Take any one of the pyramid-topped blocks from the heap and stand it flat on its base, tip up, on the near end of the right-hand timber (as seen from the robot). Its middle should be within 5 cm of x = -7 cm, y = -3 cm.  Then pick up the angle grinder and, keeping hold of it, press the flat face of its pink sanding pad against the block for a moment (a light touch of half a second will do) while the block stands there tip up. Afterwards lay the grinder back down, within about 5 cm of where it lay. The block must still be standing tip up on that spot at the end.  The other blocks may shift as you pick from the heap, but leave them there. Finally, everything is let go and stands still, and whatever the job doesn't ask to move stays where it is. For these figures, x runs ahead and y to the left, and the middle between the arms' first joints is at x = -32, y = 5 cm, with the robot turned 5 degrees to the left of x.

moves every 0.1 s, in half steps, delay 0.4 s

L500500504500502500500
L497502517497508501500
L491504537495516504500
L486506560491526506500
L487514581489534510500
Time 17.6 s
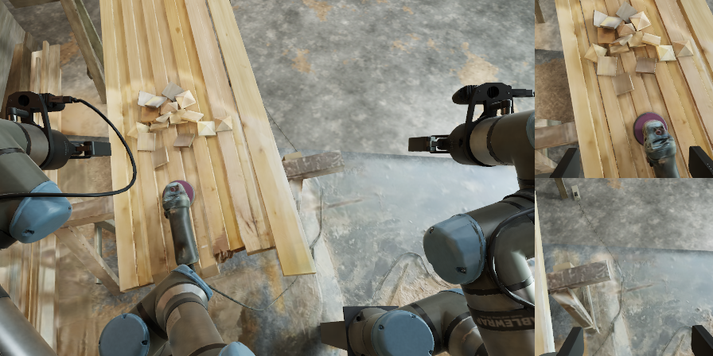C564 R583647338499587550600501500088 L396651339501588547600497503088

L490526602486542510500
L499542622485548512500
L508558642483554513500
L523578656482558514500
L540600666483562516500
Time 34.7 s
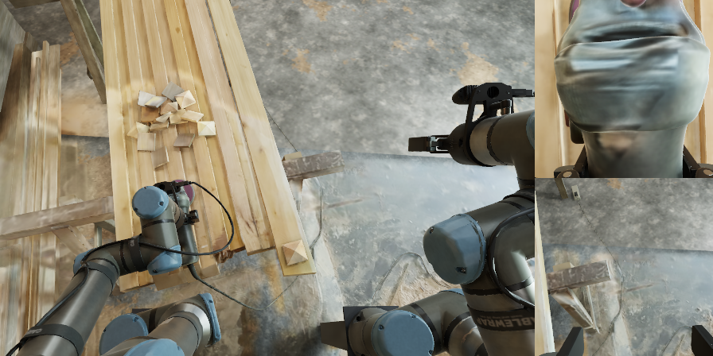C564 R583647338499587550600501500088 L424743325497599515597500524066

L499466502
L499466502
L499466502
L499464502
L499472502
L499484502
L502496501
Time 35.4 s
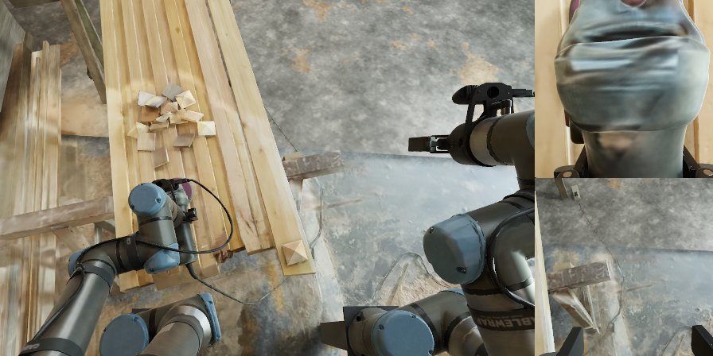C564 R583647338499587550600501500088 L424738324497599515597500524066

hold
hold
hold
hold
L506498501
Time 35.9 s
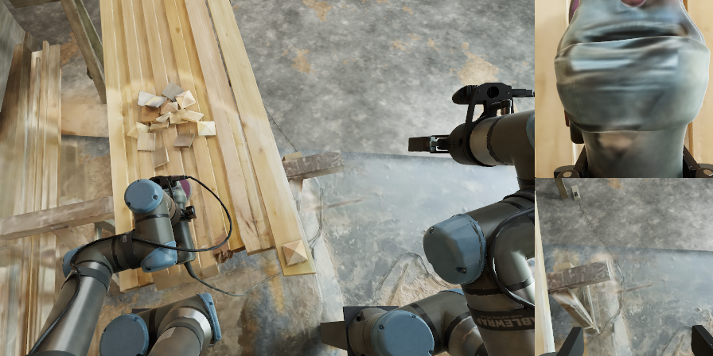C564 R583647338499587550600501500088 L424734325497599515597500524066

L525496501498504499490
L551494501497510498490
L582494497495516497490
L608492489495520497490
L630490480495524497490
L645488468494526499490
L656488451492528497490
L662488433491530499490
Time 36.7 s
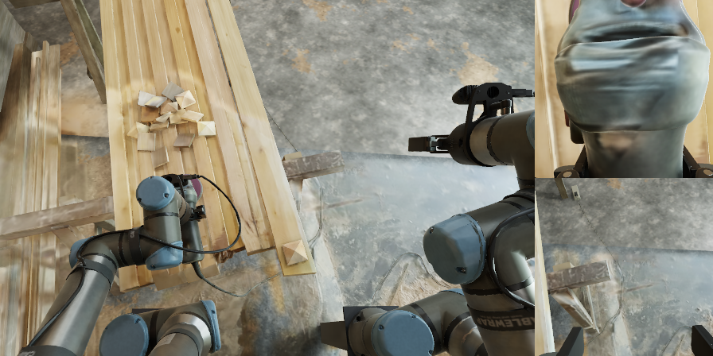C564 R583647338499587550600501500088 L434733325499599513598499517066

L661488416491530499490
L654488400492530502490
L641490387492530502490
L626490381492528505490
L609492382493526503490
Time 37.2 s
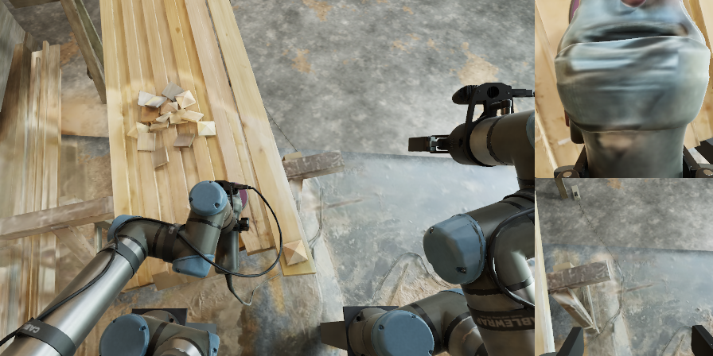C564 R583647338499587550600501500088 L468730315503600508600498496066

L589492388495522504490
L569494401495518504490
L549496422498514503490
L528498451498508503490
L509500478
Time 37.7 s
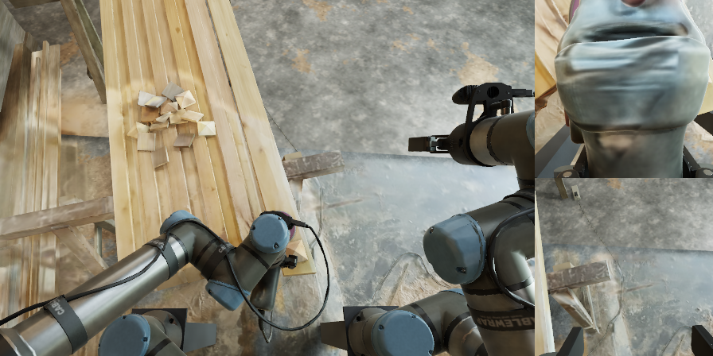C564 R583647338499587550600501500088 L495728292502600502597499476066

L503500495
hold
hold
hold
hold
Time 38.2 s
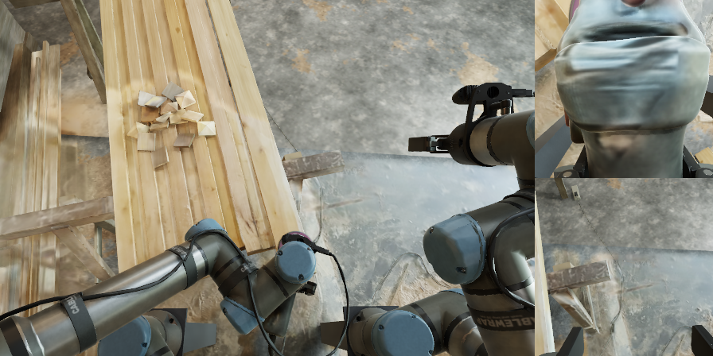C564 R583647338499587550600501500088 L506727277500600500594500467066

L500508500
L500512500
L500518500
L497516498
L497516498
L498514499
L498514499
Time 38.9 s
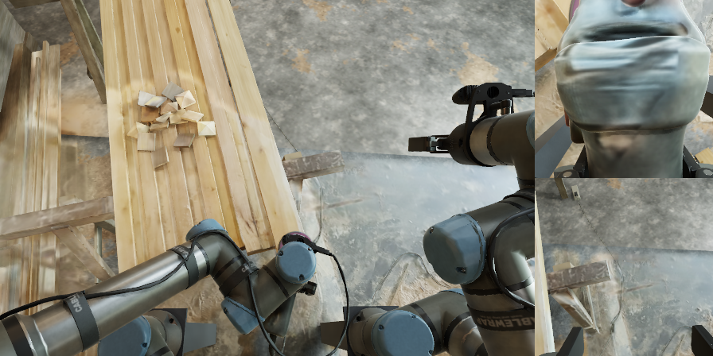C564 R583647338499587550600501500088 L506728277500600500594500467066

L498512499
L497510498
L498510499
L498510499
L498510499
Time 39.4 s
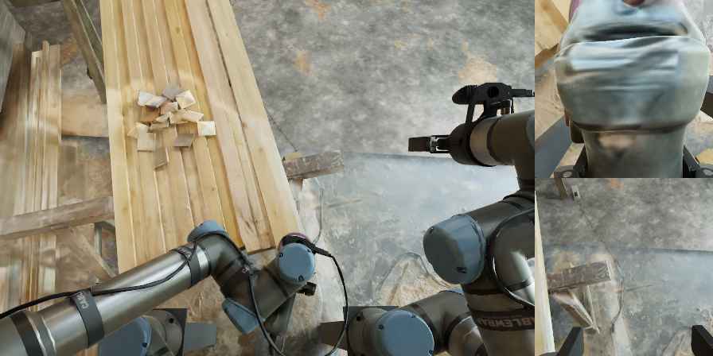C564 R583647338499587550600501500088 L506731277500600500594500467066

L498508499
L498508499
L498506499
L497506498
L497506498
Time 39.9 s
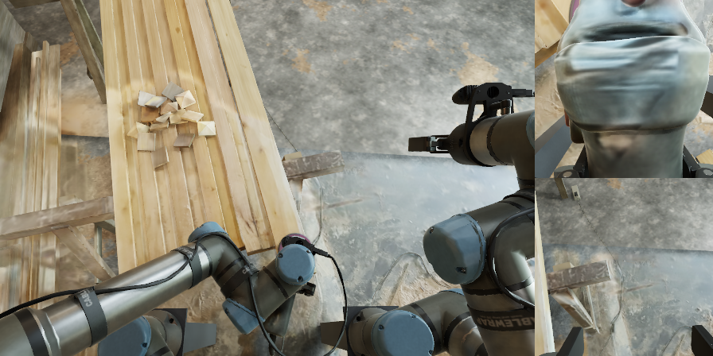C564 R583647338499587550600501500088 L506732277500600500594500467066

L498506496
L498506496
L498506496
L498508496
L498508496
